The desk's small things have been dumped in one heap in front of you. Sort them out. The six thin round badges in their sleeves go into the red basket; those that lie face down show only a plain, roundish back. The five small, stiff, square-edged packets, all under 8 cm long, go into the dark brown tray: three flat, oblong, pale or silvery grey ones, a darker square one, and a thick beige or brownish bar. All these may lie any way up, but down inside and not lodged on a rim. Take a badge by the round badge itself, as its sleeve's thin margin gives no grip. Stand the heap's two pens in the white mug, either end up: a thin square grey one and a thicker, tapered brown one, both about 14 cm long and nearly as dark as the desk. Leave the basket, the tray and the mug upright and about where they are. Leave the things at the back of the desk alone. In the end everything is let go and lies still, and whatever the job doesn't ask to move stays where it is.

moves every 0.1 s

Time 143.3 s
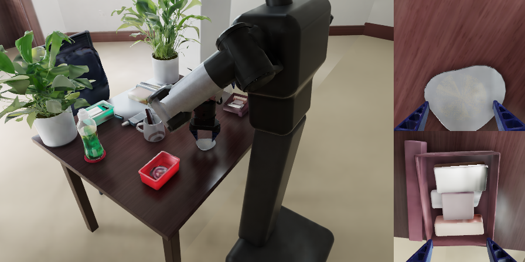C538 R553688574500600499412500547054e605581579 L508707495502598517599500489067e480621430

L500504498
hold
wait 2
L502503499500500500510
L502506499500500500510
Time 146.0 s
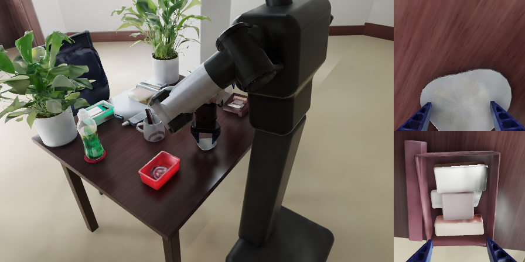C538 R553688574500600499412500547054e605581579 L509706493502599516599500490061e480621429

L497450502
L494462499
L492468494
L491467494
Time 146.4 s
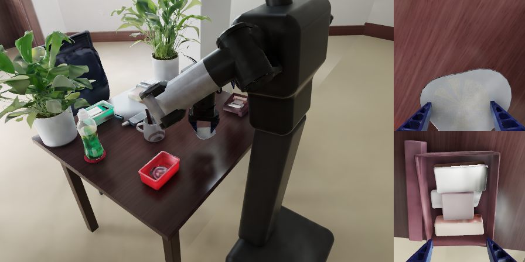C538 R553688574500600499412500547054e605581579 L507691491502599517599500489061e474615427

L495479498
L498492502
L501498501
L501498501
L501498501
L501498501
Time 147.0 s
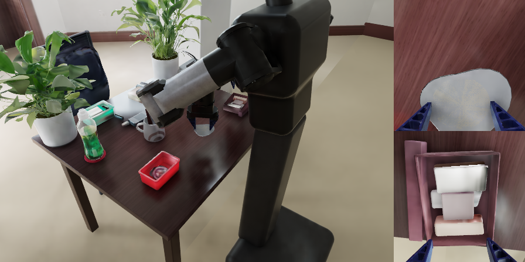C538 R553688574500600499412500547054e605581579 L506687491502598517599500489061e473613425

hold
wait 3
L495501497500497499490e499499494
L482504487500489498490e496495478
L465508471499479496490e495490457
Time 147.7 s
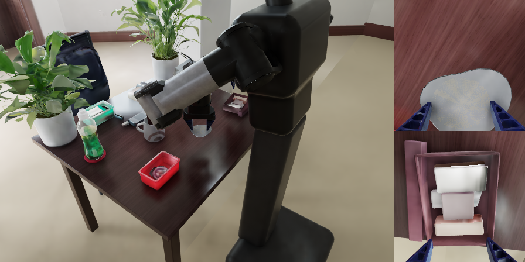C538 R553688574500600499412500547054e605581579 L501688487502598518600498500061e472611419

L451509455499471496490e496483441
L442507444499466497490e499474433
L440502436498466499490e504466434
L442496435498469502490e507460441
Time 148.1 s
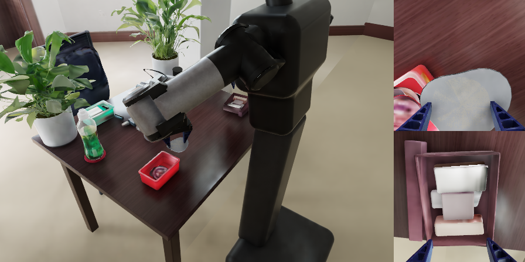C538 R553688574500600499412500547054e605581579 L477689464496599516589496546061e472600395

L450491440499474504490e509459452
L463490451499481504490e509464465
L479493469499489502490e506477480
L493498488500496500490e503491493
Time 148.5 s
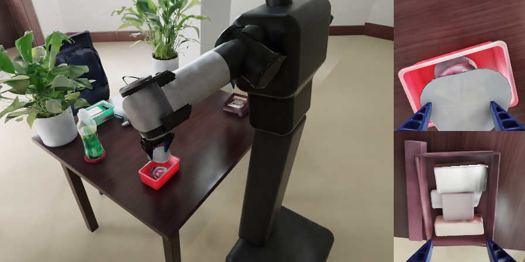C538 R553688574500600499412500547054e605581579 L464686448489598513576500565061e475588382

L499500497
hold
hold
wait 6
L499517501e501513503
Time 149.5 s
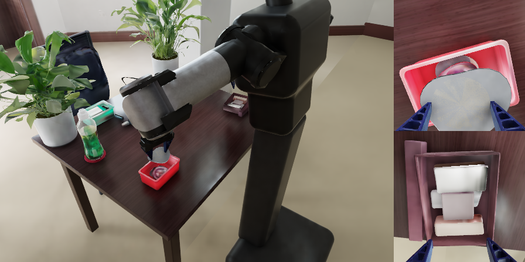C538 R553688574500600499412500547054e605581579 L463687448488598514576500566061e475588382

L498547501e505534509
L503556498e507538510
L504532495e504520506
L501508498
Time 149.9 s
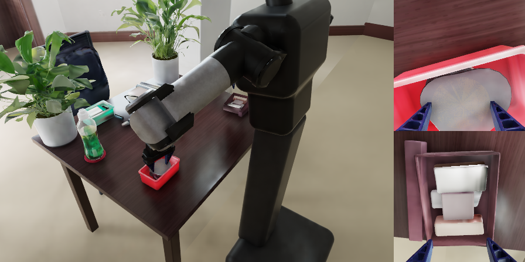C538 R553688574500600499412500547054e605581579 L463702447489598513575499566061e477598384

hold
hold
hold
L500500501500500501514
L500499501500500501509
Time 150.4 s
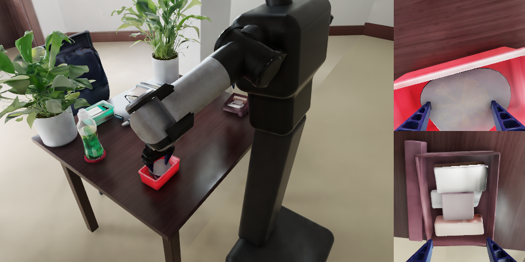C538 R553688574500600499412500547054e605581579 L463702447488598513575500566067e477598384

L501498501500500500506
L501497500
L500483500
L499469501
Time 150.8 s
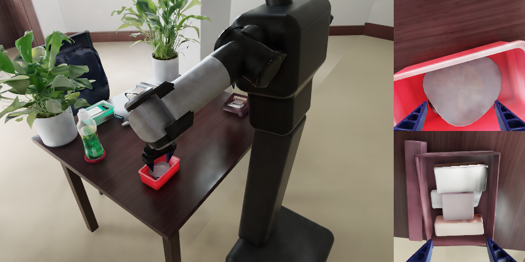C538 R553688574500600499412500547054e605581579 L464697447489599513575500566070e476595383

L497462503
L499463503
L499478502
L498492502
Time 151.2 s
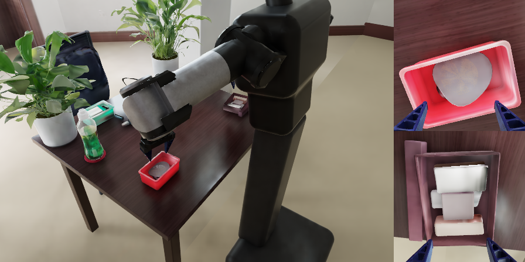C538 R553688574500600499412500547054e605581579 L463686447488598513575500566070e475588382

hold
hold
hold
hold
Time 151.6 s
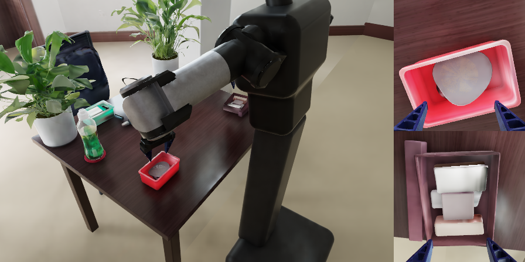C538 R553688574500600499412500547054e605581579 L463686447488598513575500566070e475588382

hold
hold
hold
hold
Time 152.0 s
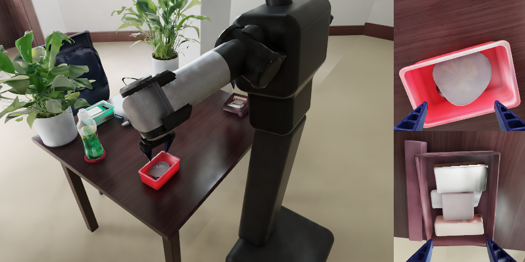C538 R553688574500600499412500547054e605581579 L463686447488598513575500566070e475588382

hold
hold
hold
hold
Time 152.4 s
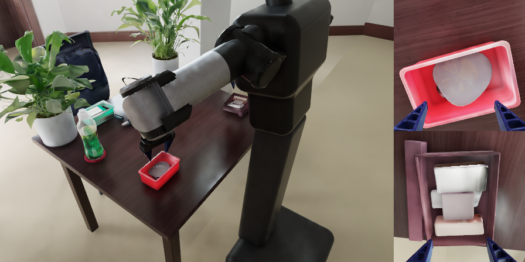C538 R553688574500600499412500547054e605581579 L463686447488598513575500566070e475588382

done
